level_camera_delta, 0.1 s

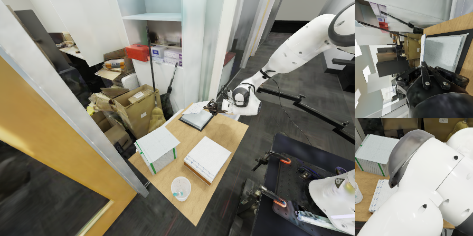R 176 586 695, -71 42 57, 33 91 -27, 2. Camera 753, -4 70 71, 100 5 0

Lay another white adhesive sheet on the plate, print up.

R501509496500500500498
